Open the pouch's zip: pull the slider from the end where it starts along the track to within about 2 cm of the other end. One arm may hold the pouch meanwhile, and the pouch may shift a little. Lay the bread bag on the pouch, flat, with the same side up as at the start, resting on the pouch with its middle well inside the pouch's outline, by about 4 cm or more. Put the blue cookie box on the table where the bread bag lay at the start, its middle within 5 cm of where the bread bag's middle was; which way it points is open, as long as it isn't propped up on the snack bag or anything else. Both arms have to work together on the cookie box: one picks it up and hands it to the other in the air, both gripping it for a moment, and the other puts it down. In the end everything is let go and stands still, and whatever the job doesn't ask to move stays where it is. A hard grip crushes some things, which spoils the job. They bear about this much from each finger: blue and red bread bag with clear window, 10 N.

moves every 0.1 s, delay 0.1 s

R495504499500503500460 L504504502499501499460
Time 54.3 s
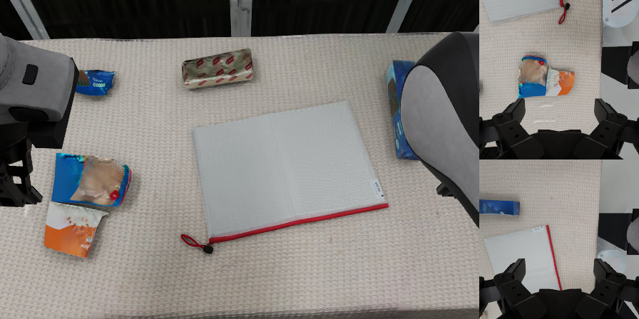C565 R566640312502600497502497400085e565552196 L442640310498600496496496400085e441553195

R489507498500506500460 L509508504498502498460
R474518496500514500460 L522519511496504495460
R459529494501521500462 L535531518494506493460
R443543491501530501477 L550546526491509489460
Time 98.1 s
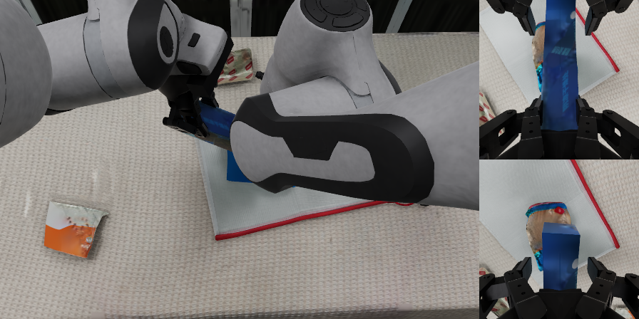C565 R515676336486599505465500406070e567547248 L491673345529595490465500406035e448549255

R513474496 L494503500
R518457492 L489503499
R535447483498497502515 L473505498499500499490
R549443475498493503515 L460507495499501498490
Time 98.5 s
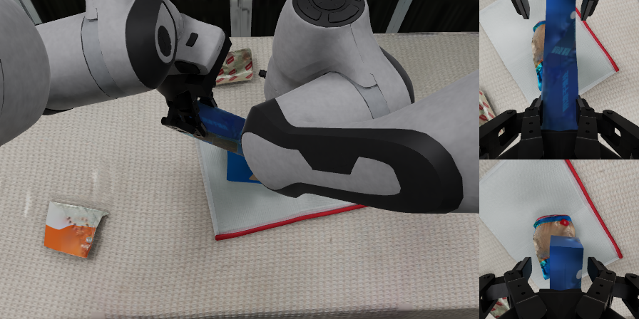C565 R521673336495600505466503406070e573547246 L490673345529595489466500406035e448549255

R560450469497490502515 L441509492499502497490
R562460465498488502500e579521439 L429510489499502495490
R551472464498488502500e561521445 L423509486499501494490
R540481467498488501500 L422507485500501494490
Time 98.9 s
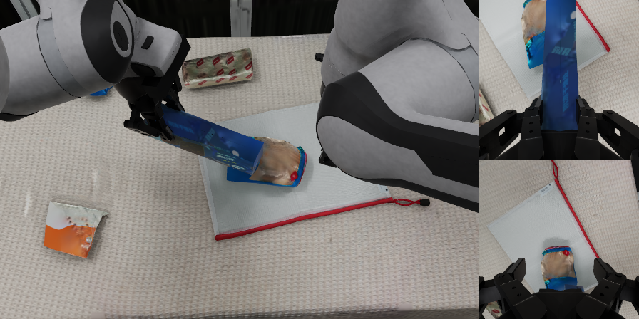C565 R540660331501600501471502404085e592549234 L474676344531594487466498406035e445549255

R525488475499490502500 L425505484500501494490
R513492481499491502500 L427503484500501494490
R503495487500493503500 L429503484500501494490
R498497490500494503500 L429504485501502494490
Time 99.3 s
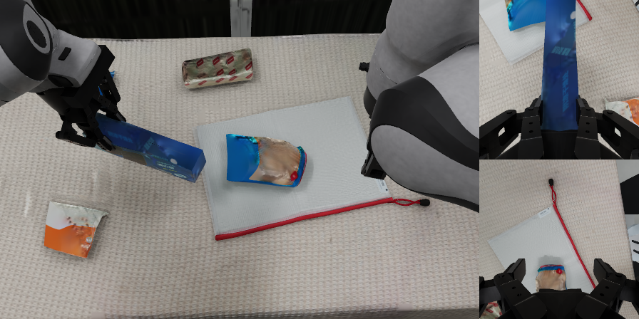C565 R551657325503600500477500403085e600552225 L452679342535593485467497406035e440549256

R495497492500495504500 L436509487501502494490
R495497493500495504500 L441515489500502495490
R495497493501495504500 L458528494500503497490
R495497494501495504500 L471541498499503498490
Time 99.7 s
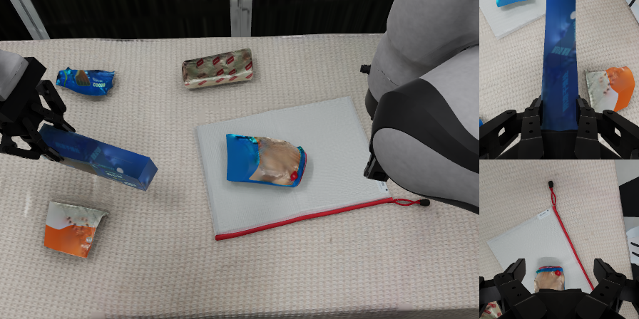C565 R551656324504600499478500402085e601553224 L429680337540590486468499405035e435549256

R495497494501497504500 L486549502499503499490
R496498495501498504500 L494553505
R498498497 L498547506
L500539507502502499490
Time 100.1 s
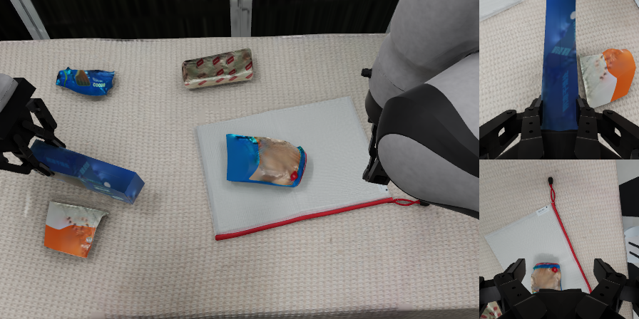C565 R550656323501600500481500402085e603554223 L424689335541590484468498405035e432552263

L500530507503502499490
R501502501 L500525507503502499490
R501502502 L499520506503502499490
R501502502 L499518506503502500490
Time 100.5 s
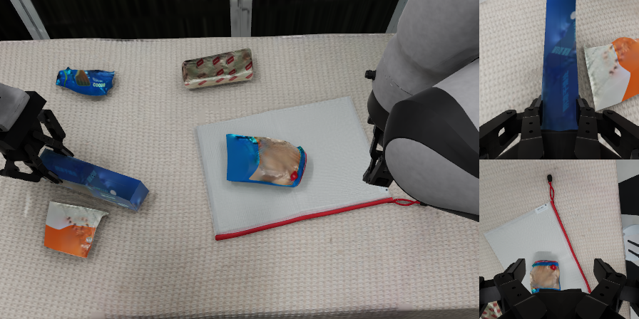C565 R550655322499600501482500402085e605555221 L424699335541590483467497406035e431556270

R501502502 L498514505503501500490
R501502502 L498511505503501500490
R501502502 L498511505503501500490
R500502502 L498511505503501500490
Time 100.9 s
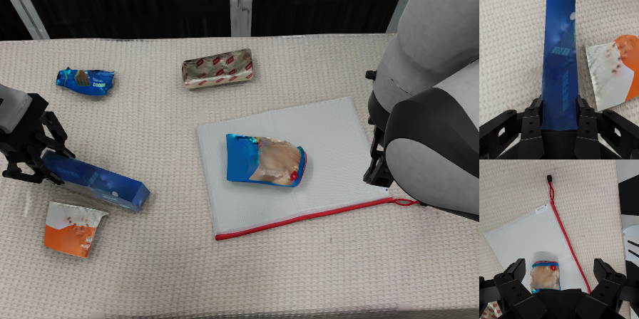C565 R550655322499600500482500402085e605555221 L425701335541589483467497406035e431557272

R500501502 L498511505503501500529
R499501502 L498511505503501500529
R499501502 L498511504502502500529
R499501502 L498509502501501500522
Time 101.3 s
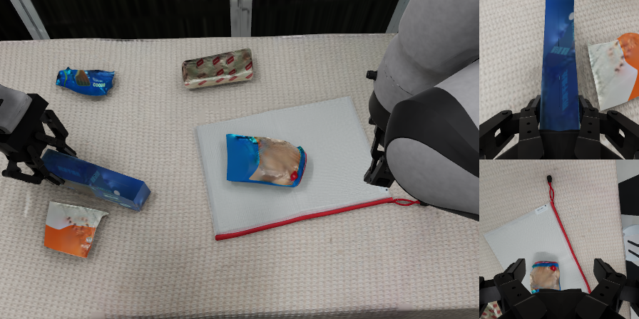C565 R550655322499600500482500402085e605555221 L424702336541590484467499406048e431557272

R499501502 L499505501501501500510
R499501502 L499501502
R499501502 L500498501
R499501502 L501497500
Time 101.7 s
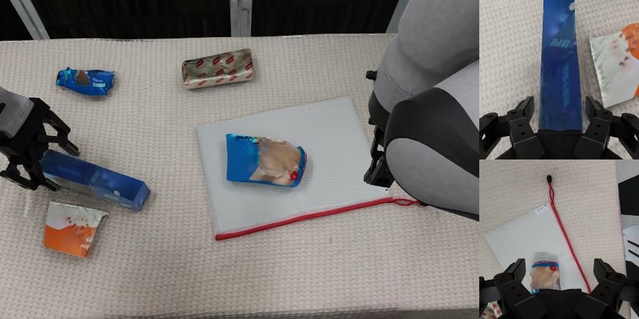C565 R550656322499600500482500402085e605555221 L424704336541590485466499406064e431559274

R500501502 L501497500
R500500502 L501497499
L501497499
R500498502 L501498499
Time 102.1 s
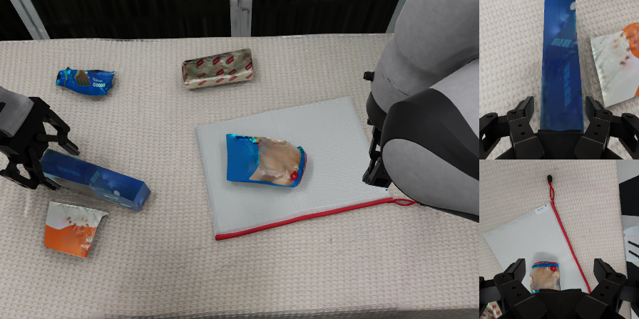C565 R550656322500600500482500402085e604555222 L424704337541590485466500406064e431559274

R500498501 L501498499
L501498499
L499492499
L496487500
